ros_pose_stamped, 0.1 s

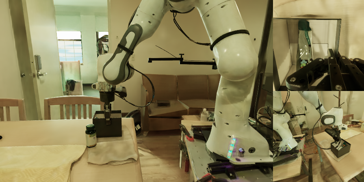R 527 -141 96, 0 1 -100, -27 96 1, 6. Camera 255 613 447, 16 -96 -23, -99 -16 0
pose: {position: {x: 0.5274, y: -0.1413, z: 0.0959}, orientation: {x: 0.135, y: -0.991, z: -0.007, w: 0.001}}
gripper: {position: 0.0058}

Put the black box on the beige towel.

pose: {position: {x: 0.5280, y: -0.1447, z: 0.0930}, orientation: {x: 0.143, y: -0.990, z: -0.001, w: -0.002}}
gripper: {position: 0.0363}
